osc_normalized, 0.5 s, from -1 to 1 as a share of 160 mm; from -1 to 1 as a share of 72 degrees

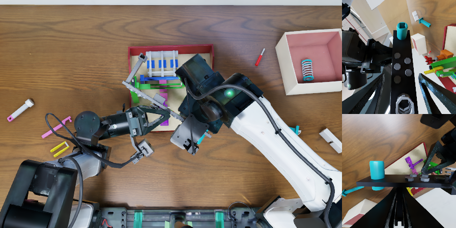R 254 -35 213, 18 18 -97, 47 85 24, 10. L 258 39 213, 22 -97 5, 39 4 -92, 67. Camera 24 27 900, 32 0 -95, 0 -100 0

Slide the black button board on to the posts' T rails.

[0.000, 0.000, 0.000, 0.000, 0.000, 0.000, 1.00, 0.002, 0.003, -0.004, 0.000, 0.000, 0.000, -0.48]
